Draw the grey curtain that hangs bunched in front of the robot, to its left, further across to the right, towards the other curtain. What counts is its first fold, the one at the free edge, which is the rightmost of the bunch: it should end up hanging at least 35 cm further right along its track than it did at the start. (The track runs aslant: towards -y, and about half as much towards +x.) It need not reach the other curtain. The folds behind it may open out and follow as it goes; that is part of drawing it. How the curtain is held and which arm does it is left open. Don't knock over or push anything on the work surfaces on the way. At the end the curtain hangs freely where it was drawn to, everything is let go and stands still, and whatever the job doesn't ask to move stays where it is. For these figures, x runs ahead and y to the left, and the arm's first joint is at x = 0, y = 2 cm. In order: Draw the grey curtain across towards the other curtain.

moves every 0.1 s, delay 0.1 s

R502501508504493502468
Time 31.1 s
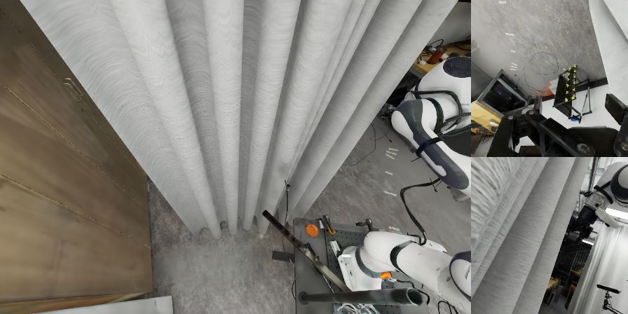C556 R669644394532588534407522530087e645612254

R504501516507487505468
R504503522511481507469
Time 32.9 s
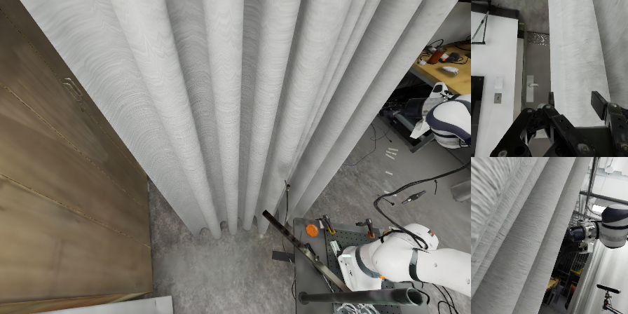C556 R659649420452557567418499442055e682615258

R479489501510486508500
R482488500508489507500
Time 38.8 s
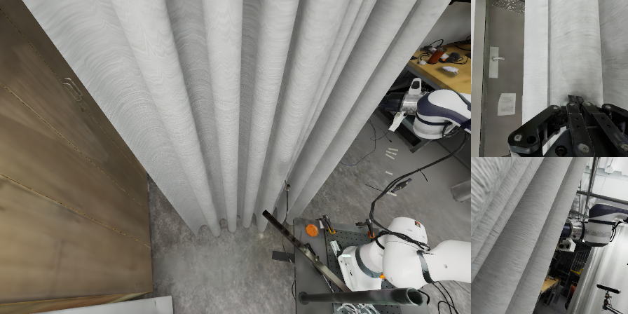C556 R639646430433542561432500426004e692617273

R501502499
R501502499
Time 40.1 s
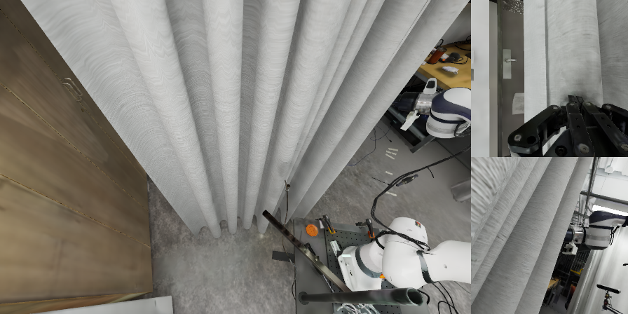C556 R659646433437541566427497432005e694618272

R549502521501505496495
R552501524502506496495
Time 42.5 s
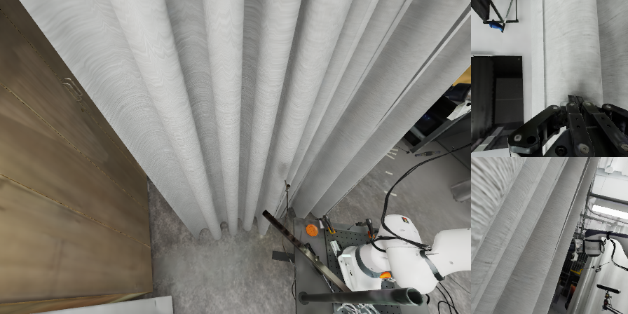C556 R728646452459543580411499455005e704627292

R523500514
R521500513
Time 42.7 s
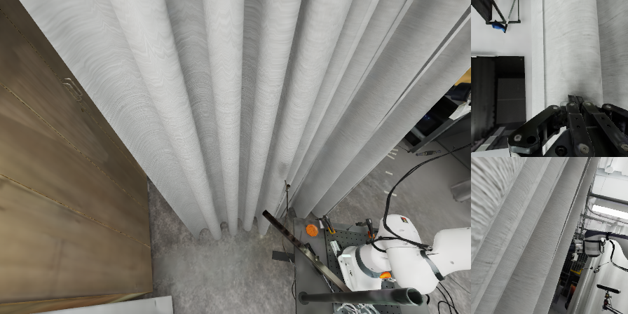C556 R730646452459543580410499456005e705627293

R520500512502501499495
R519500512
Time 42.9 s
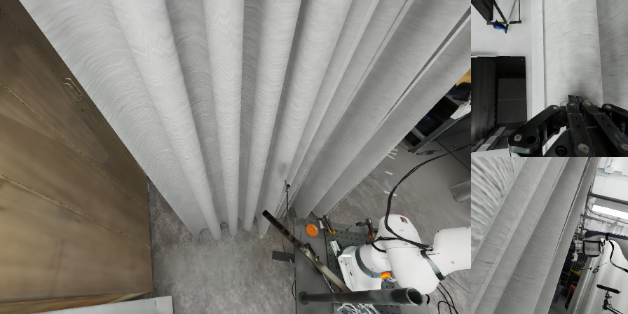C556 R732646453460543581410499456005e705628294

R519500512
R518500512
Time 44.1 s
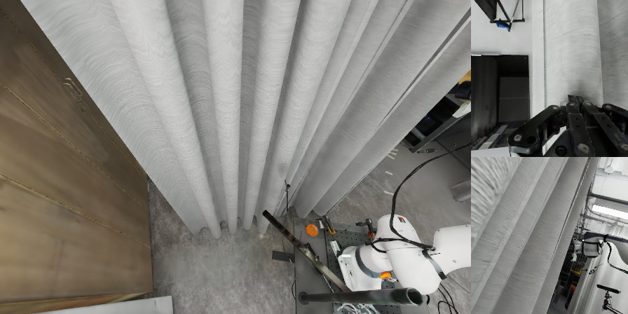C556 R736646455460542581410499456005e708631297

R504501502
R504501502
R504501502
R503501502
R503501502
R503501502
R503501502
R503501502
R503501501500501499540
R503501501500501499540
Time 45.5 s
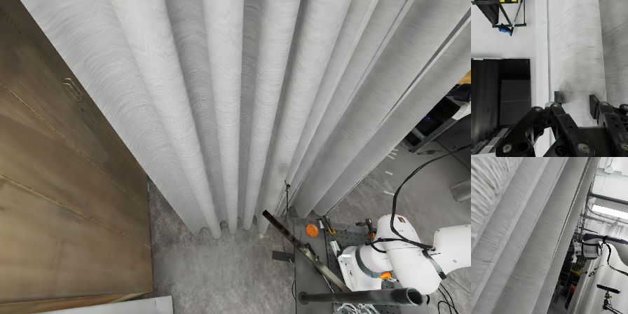C556 R738650455461544581410499457051e709632297

R509477476503500500536
R508476473503500500524
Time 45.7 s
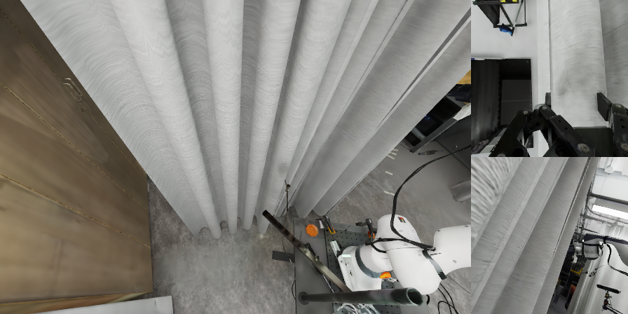C556 R740649453462544581409499458075e709632295

R504478475502499500512
R500481479
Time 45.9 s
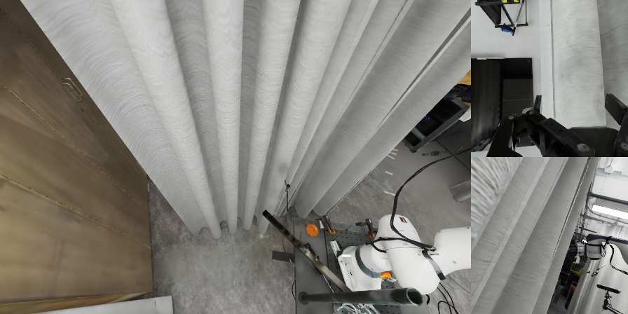C556 R743647449462544581409498458087e709631293

R497483483
R495484486
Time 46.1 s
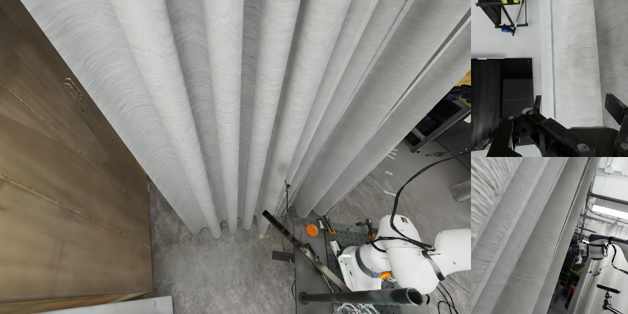C556 R744646447461544581409498458087e709631291

R495484487
R495485487502499499500
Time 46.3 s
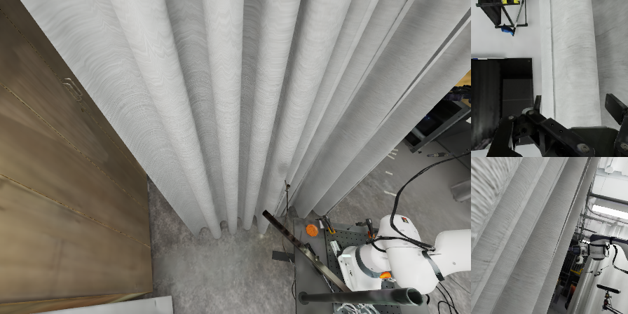C556 R745646445461543581409498458087e709631290

R495485487502499498500
R494485488502499498500
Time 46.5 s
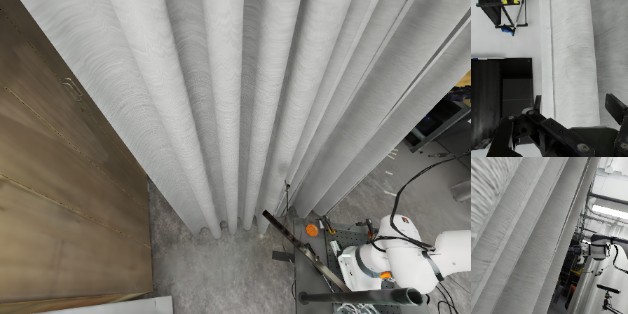C556 R746645444461543581409498458087e709631289

R493486490502499498500
R492487493
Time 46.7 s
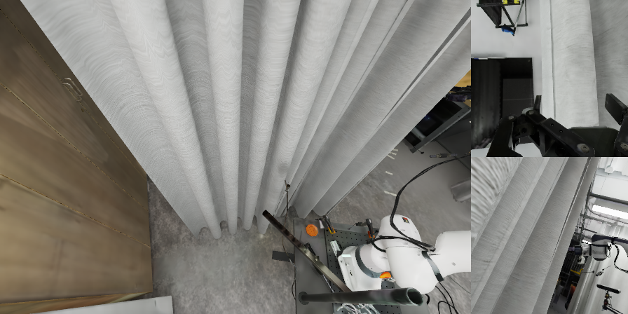C556 R746645443461543581409498458087e709631289

R491489495
R491489495
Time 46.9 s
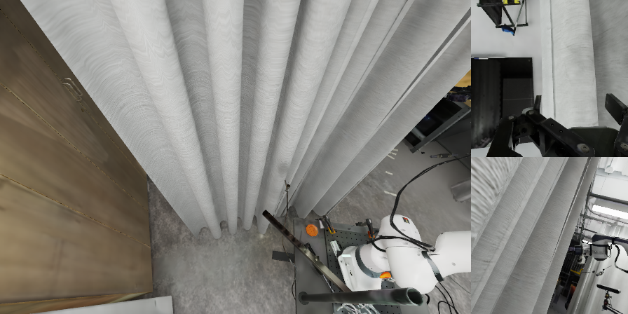C556 R746645443461543581409498458087e709631288

R491489495
R491488495
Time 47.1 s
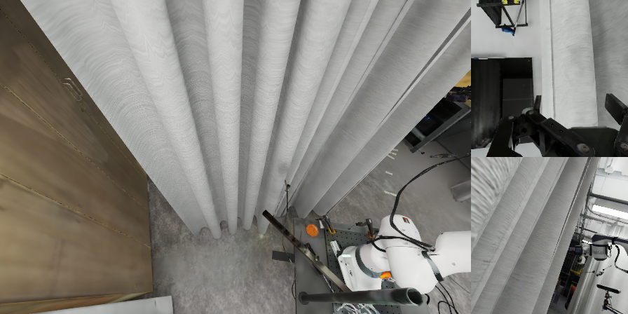C556 R746644443461543581410498457087e709631288

R493490496
R495493497
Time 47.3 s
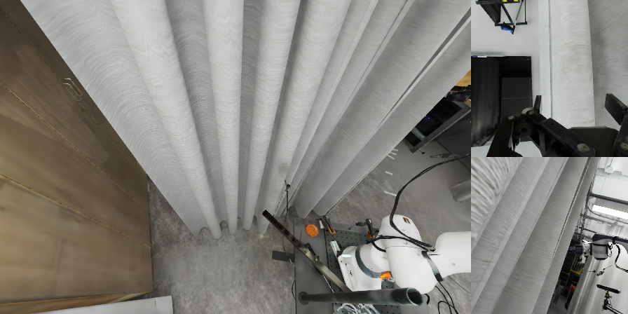C556 R745643442461543581410500457087e709630287

R497497498
R498499500
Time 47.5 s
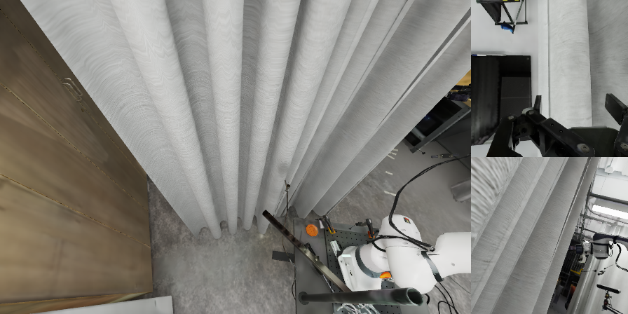C556 R744642442461543581410500457087e708629287

hold
hold
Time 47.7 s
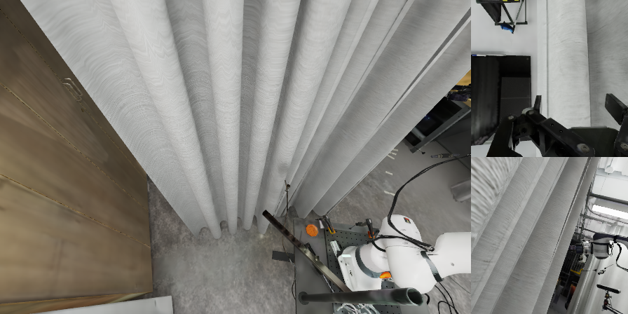C556 R743642442461543581410500457087e708629287

R502500501
R503500501
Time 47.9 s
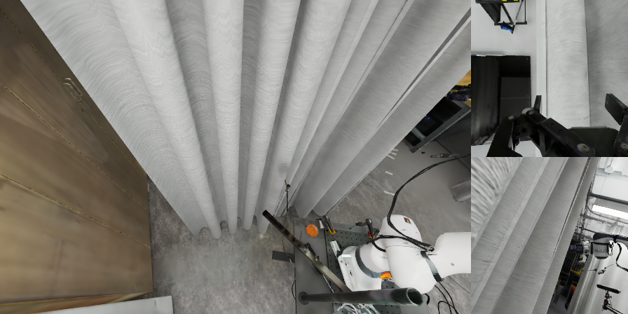C556 R743642442461543581410500457087e707629287

R503500501
R502500501
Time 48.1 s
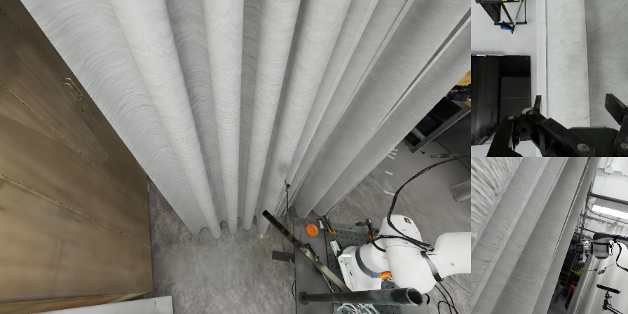C556 R743642441461543581410500457087e707629287

R501499501
R501499502
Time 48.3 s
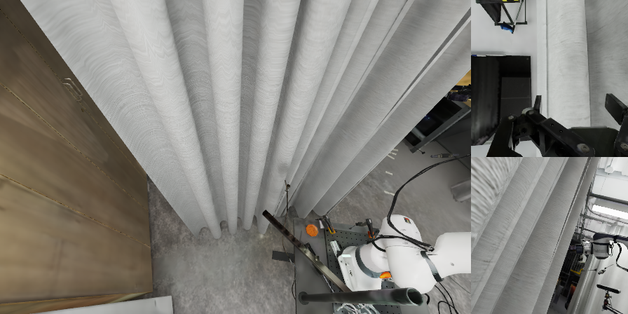C556 R744642441461543581410500457087e708629287

R501499502
hold
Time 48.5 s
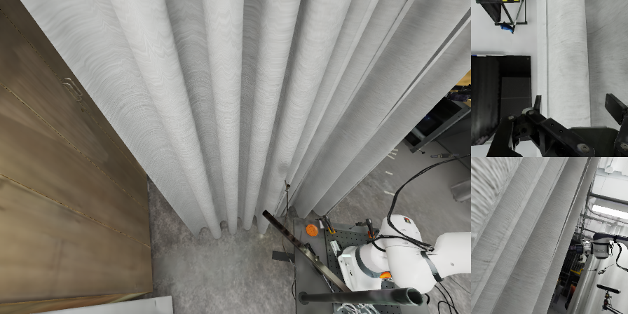C556 R744642441461543582410500457087e708629287

hold
hold
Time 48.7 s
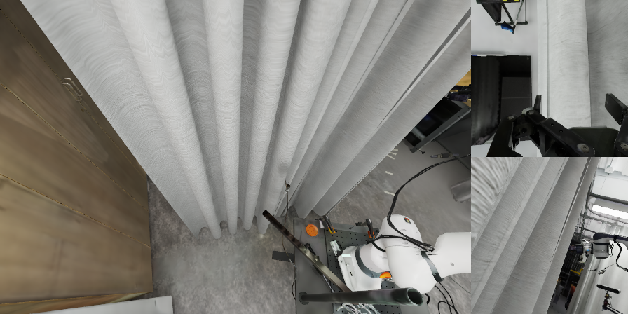C556 R744642442461543582410500457087e708629287

hold
hold
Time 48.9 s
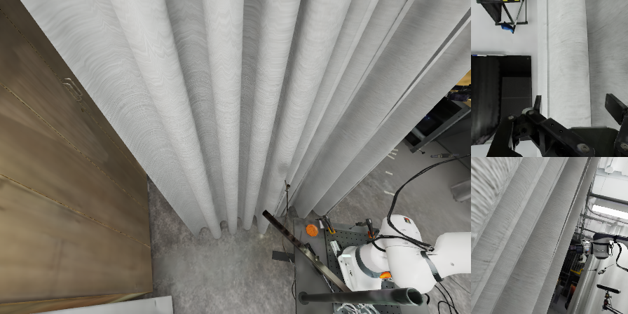C556 R744642442461543582410500457087e708629287

hold
hold
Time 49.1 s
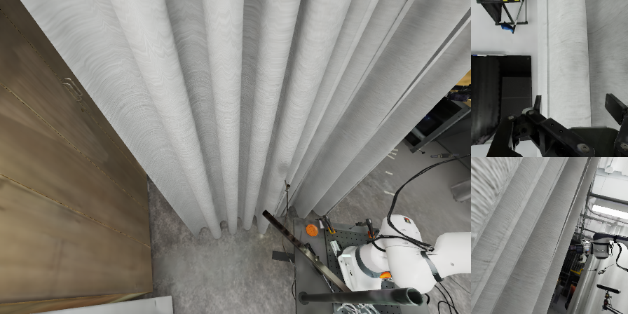C556 R744642442461543582410500457087e708629287

hold
hold
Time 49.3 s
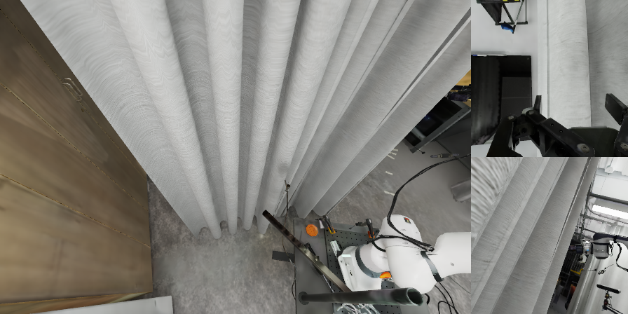C556 R744642442461543582410500457087e708629287

done
